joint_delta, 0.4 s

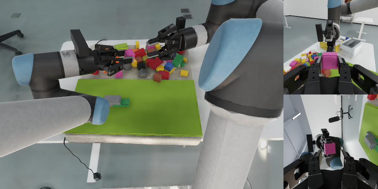R joints -193 -50 68 -16 -34 -85, 568 -29 203, -36 93 1, -10 -3 -99, 39. L joints -196 -74 126 -209 -136 15, 522 59 214, 43 -86 -27, -89 -45 3, 30. Camera 86 -6 625, 57 2 -82, 0 -100 -3

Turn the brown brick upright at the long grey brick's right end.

R494344684062515881499 L517381480938546796470
